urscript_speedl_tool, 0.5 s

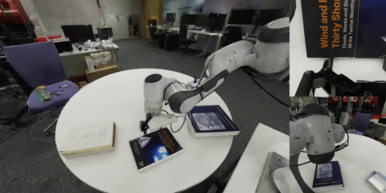R 29 558 416, 0 100 -1, -93 0 -38, 87. Camera 562, -2 60 80, 100 3 0

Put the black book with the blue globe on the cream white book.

speedl(in_tool([0.098, -0.020, -0.001, 0.00, 0.00, 0.41]), a=5)
rq_move(1)
